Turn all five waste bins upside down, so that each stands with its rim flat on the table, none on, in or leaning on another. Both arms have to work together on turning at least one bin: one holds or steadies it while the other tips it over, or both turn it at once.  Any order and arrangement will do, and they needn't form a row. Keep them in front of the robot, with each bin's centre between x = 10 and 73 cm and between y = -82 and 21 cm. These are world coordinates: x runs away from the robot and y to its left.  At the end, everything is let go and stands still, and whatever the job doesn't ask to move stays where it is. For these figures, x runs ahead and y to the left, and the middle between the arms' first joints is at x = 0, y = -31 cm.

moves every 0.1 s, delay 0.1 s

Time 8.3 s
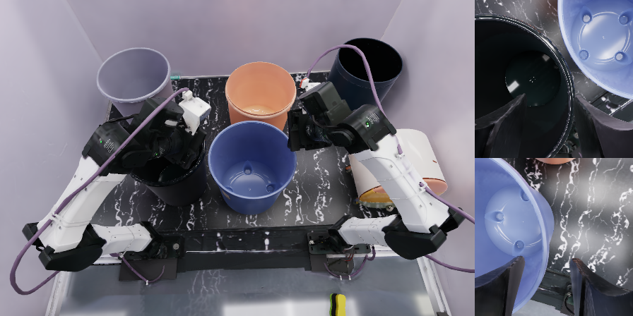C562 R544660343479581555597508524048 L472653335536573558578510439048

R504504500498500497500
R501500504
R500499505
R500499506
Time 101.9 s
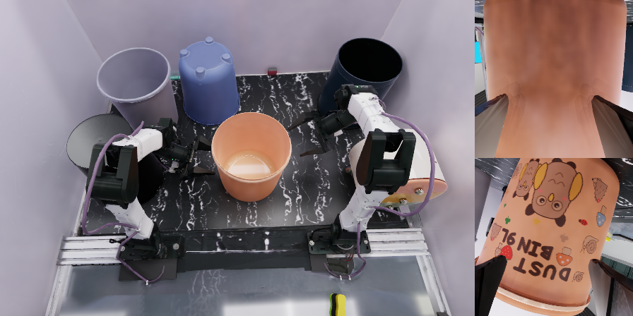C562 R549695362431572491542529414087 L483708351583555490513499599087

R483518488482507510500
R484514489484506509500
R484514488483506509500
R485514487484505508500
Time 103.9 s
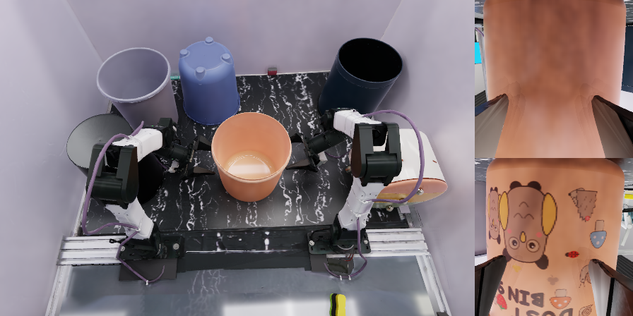C562 R540707356420556480527503404087 L483708351583555490513499599087

R500499498
hold
hold
hold
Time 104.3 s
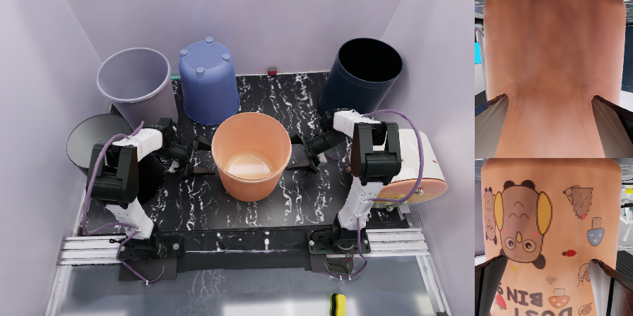C562 R540707355419555478526500404087 L483708351583555490513499599087

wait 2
R496500500 L505500500
R491499500 L509499499
R489499500 L511500500
R488499501 L511500500
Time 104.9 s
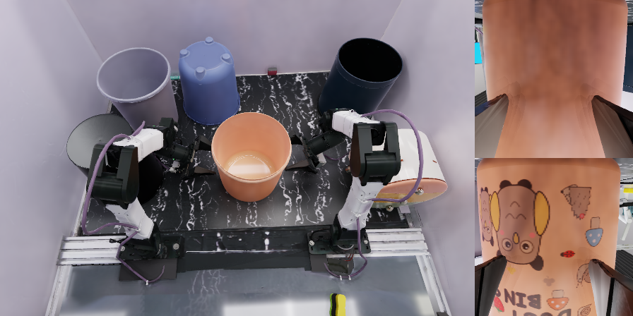C562 R539707355420555476528499404087 L484708351583555489513499599087

R490498502 L510499500
R490496501502502501500 L509497499499499499500
R488492497502501503500 L511493495500501496500
R485487495502500506500 L514489492501502494500
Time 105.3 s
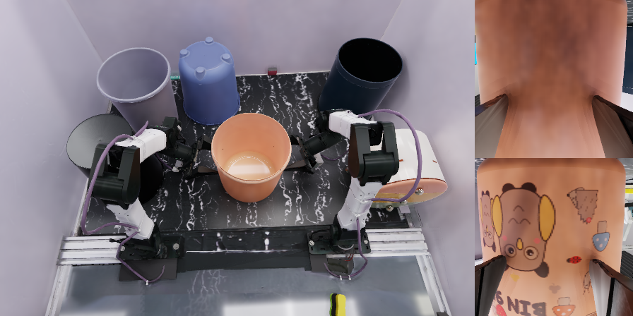C562 R537708355420555476527499404088 L486708352582556490513499599087

R480474493502500509500 L518476490501503491500
R476462491501500513500 L522464488502505487500
R476448491509499514500 L521450488510505487500
R477435491516499515500 L521439488517505486500
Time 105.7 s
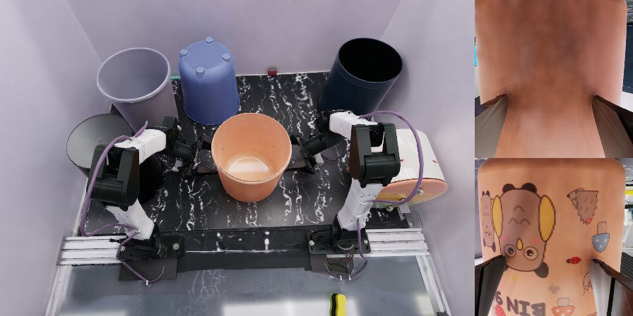C562 R537707355420556478527501404088 L486707352582556491513497599087

R477434491522498517500 L521438488523506485500
R478440490525497519500 L521444487527507485500
R478451490525495522500 L521456488527509484500
R479456489525494523500 L521464490529510484500
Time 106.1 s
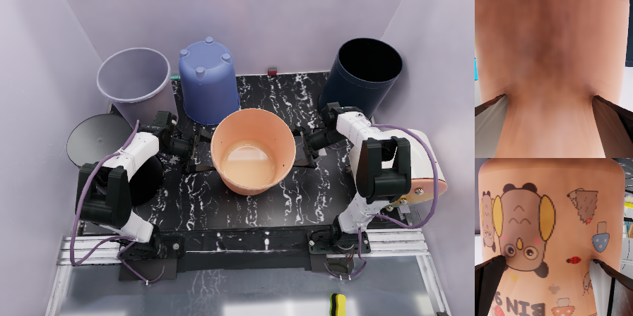C562 R537696354419558490527522406089 L486695351583555502513477597087

R479456490527492525500 L520466491532511483500
R480452489530490527500 L520464492535513483500
R480450488533488528500 L519462492538514482500
R481451486534486528500 L519462492539516483500
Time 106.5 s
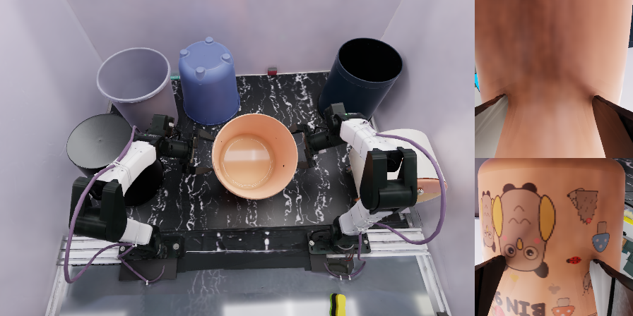C562 R537694354416555500527542413089 L486692350585552511513458590087

R481453484535485527500 L519464490540517483500
R482454482536483526500 L519464488540518483500
R482455481537482524500 L518463486541519484500
R482456480538481523500 L518462485541520484500
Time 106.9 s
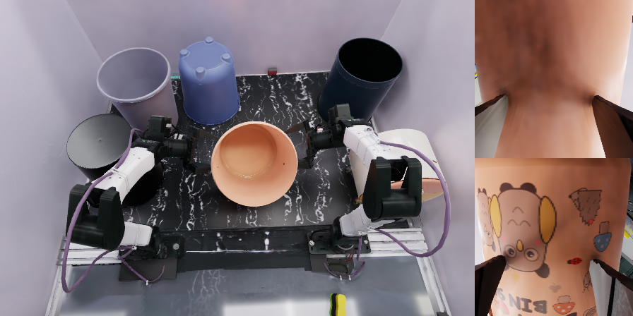C562 R537690354411545509525564427089 L487689351587545521516435575087

R483458479539480521500 L518461483541521485500
R483460478539480519500 L517462480541522486500
R484463477540480517500 L517463478541523487500
R484466477541481515500 L517465475541523488500
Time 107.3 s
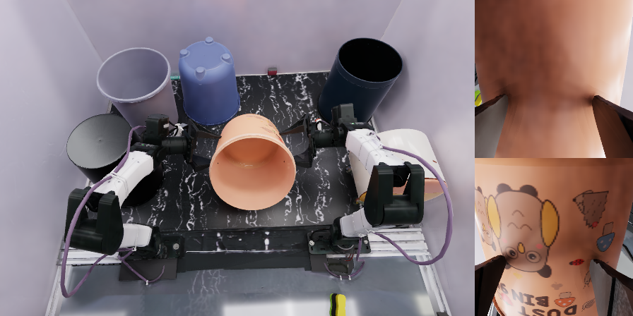C562 R537685353407534512524582448089 L487686353589537527519417552087

R485469478542482513500 L517466473541524489500
R486471480542483511500 L517468472541523491500
R486473481543484510500 L517469471540523492500
R486475482543485508500 L517472469540523492500
